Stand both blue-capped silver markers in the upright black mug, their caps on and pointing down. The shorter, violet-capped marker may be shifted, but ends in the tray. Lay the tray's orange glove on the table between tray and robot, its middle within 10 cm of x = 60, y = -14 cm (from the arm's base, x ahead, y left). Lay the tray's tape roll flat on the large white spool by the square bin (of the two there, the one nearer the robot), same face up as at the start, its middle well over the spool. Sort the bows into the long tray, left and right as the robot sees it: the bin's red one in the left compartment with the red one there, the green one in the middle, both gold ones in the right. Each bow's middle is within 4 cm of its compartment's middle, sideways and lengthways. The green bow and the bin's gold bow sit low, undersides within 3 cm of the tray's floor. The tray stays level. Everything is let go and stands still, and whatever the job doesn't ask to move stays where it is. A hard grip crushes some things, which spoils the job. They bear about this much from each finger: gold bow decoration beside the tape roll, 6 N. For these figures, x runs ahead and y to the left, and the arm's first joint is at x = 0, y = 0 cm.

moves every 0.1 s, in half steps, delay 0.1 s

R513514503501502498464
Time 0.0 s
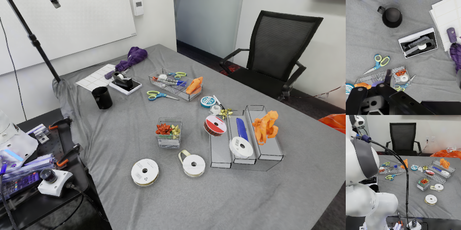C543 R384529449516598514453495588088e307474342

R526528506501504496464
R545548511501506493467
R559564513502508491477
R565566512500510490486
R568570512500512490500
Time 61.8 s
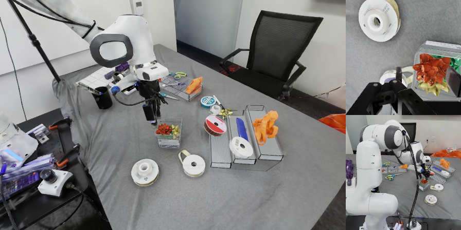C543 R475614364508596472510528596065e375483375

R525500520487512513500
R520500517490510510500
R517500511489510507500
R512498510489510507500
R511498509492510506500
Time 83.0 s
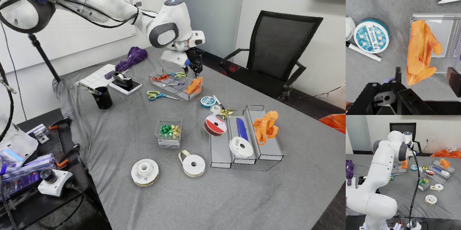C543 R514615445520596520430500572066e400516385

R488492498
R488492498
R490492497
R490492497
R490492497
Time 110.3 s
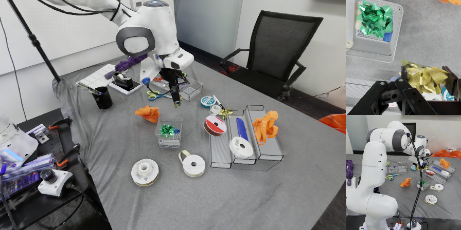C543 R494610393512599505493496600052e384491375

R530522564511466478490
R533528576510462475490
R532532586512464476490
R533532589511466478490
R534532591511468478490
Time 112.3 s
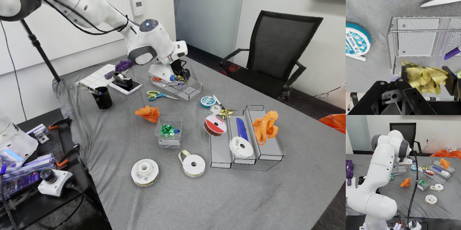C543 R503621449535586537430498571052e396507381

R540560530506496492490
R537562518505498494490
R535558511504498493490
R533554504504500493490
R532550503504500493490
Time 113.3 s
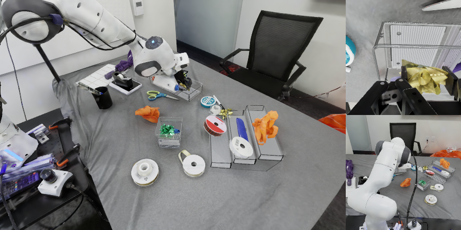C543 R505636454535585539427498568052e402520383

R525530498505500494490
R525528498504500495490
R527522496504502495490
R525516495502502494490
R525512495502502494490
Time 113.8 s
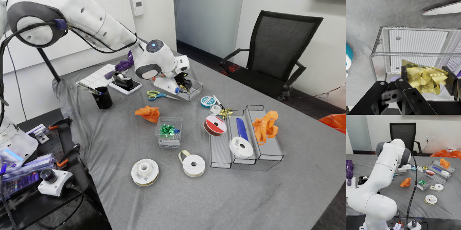C543 R506639454535585540427498568052e403522384

R524512494502500494490
R524512494502500494490
R522512495502502494490
R521512494504502495490
R514510496
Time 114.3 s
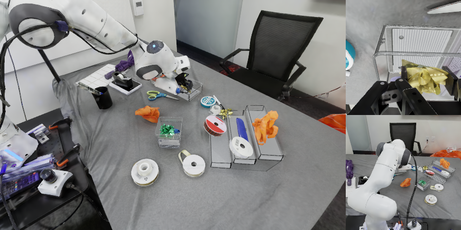C543 R507639454536584540427499569052e404523383

R508506499
R503500500
hold
hold
R496500502
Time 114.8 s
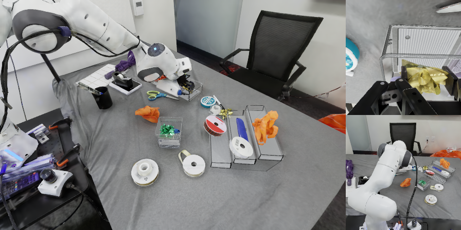C543 R509640454538583541427499569052e405525383

R496500502
R496500502500500500520
R496500502500500500520
R497500500500500500520
R497500500500500500513
hold
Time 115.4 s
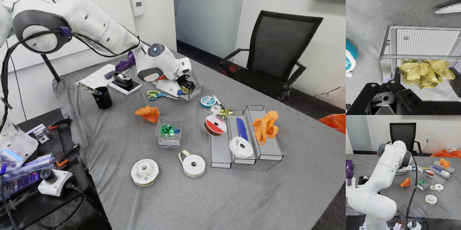C543 R509640454537583541427499569070e405525383

R498496499
R498496499
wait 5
R494476492
R487454487
R481430479499502502494
R476414470499504504494
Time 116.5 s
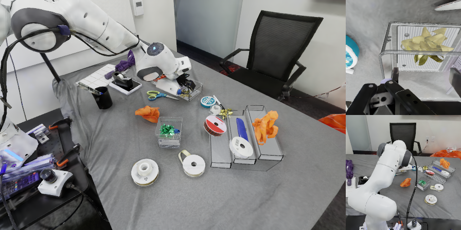C543 R509638454538583541427500569072e404523382

R466426444499512507500
R460444420500518513500
R462470427499516514500
R465484432499528517500
R469490443499538520500
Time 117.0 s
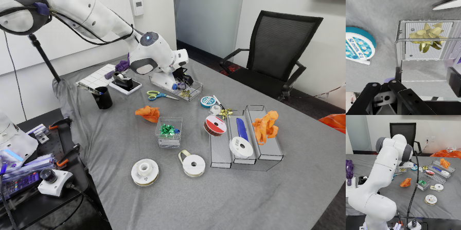C543 R506627445539583539432498573066e400511379

R466490438498546524500
R465484432498550524500
R463478423500552526500
R462474411500554526500
R460474407498554527500
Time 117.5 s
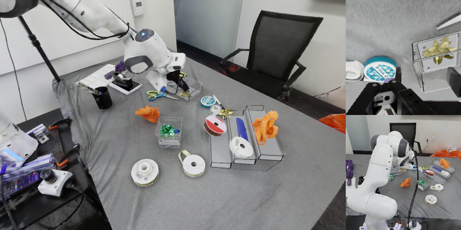C543 R502626432539588528456492589066e394505382

R458476406498554527500
R456476409501554527500
R456476412502554525500
R456476412502554525500
R458476413500554526500
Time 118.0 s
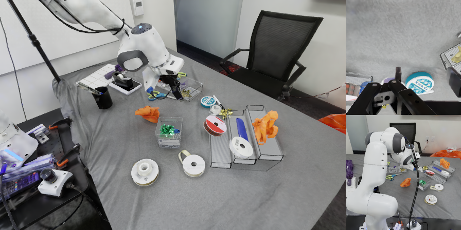C543 R498623414533593516488488599066e388497383

R460478423500554526500
R464480434500554526500
R466482438500554526500
R467484436498554524500
R467484426498548522500
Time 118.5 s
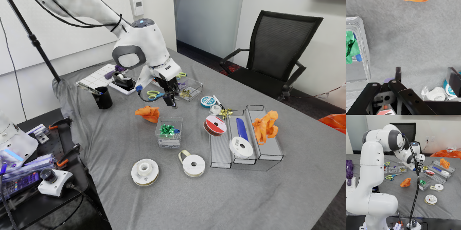C543 R492621400522597508523487596066e384493383

R466484415496544520500
R467484418496538517500
R467486418495538519500
R466486428498538519500
R470488436496536517500
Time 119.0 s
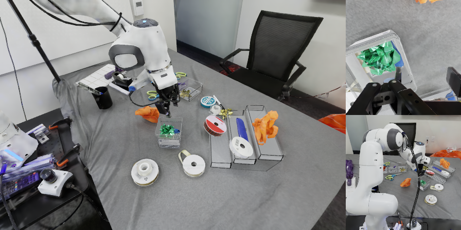C543 R488620384513599503548491587066e382491381

R478488458497526513500
R481488466497522510500
R483488470497520510500
R483488470498520512500
R486486470497520510500
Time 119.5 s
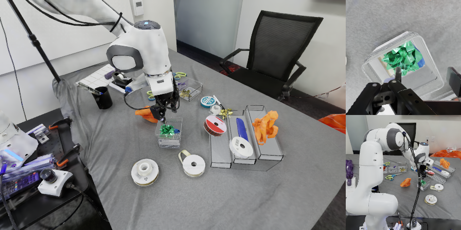C543 R485620377507600501561494579066e382491380

R489486473497518510500
R491486477498514509500
R491486480498514509500
R494486479498514509500
R494486479496514507500
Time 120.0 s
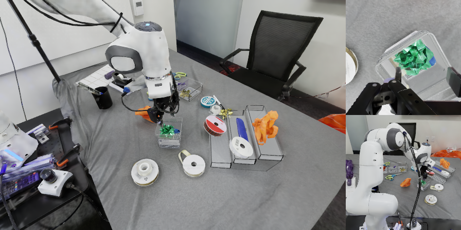C543 R483620372504600501567497574066e383491379

R497486485496512507500
R499486489498508506500
R501486493496506505500
R502484494496504505500
R502484494496504505500
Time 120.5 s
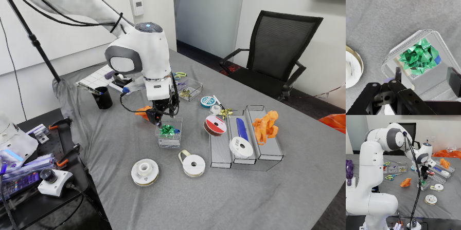C543 R483620371502600501570498571066e383491379

R502484494496504505500
R504486495
R503490497
R501496498
hold
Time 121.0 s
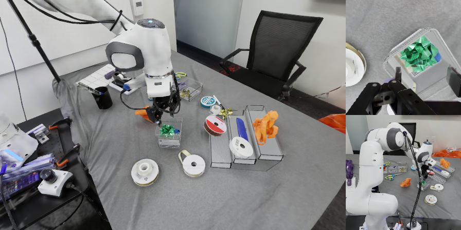C543 R483618370501600499571500570066e382490378

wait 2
R500526500
R501548498
R501548498
R504558501
R510558503
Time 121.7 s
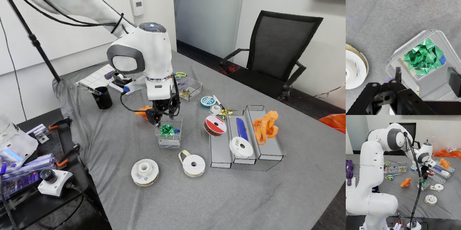C543 R481621369499600499571502570066e384491378

R513556506
R515552504502500494500
R516540503502500494500
R516534503504498495500
R517532504504498495500
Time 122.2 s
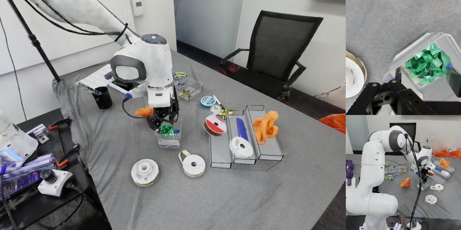C543 R481628369498600498572503569066e387495380

R517532504504496495500
R517534504502496494500
R517536504502496494500
R517532504502496494500
R517526504502496494500
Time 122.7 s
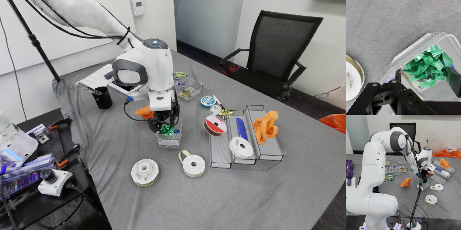C543 R481631370498600498573503569066e388496380

R516522503502496494500
R515518504502498494500
R515516504504498495500
R515514504504498495500
R512514502
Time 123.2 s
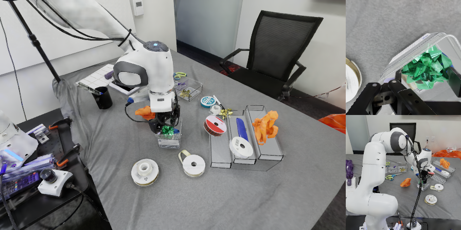C543 R482633370499600499572502569066e389498380

R508510499
R504506501
hold
hold
hold
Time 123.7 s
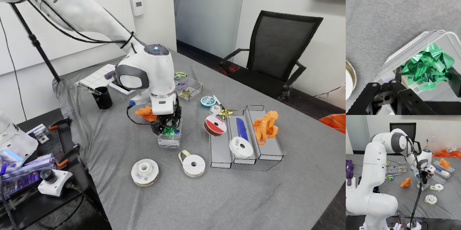C543 R484635370500600500572500570066e390499381

hold
hold
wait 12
R497498500500500500460
R497498500500500500460
R496498499500500500460
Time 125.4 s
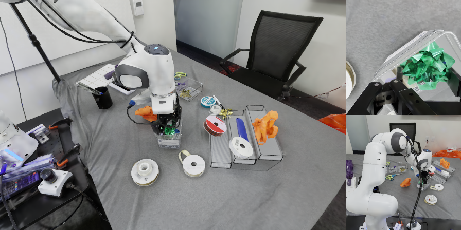C543 R484635370500600500572500570059e390499381

R496498499500500500460
R496498499500500500460
R498498499500500500460
R498500499
hold
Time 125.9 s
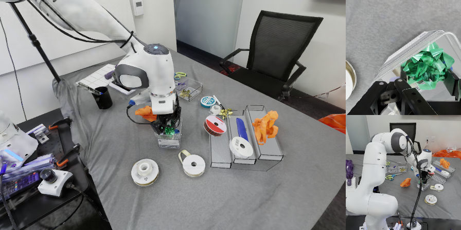C543 R483634370500600500572500569054e390498380

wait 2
R508482499
R517466498
R518436497
R517414496
R513400497
R508396499
R503428503
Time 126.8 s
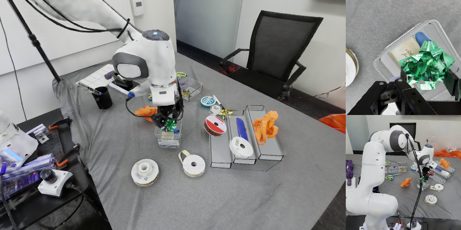C543 R486622369502600501571498570054e387494378

R500460503
R499488502495502503490
R498502499492502504490
R497506497492502504490
R500504497493502502490
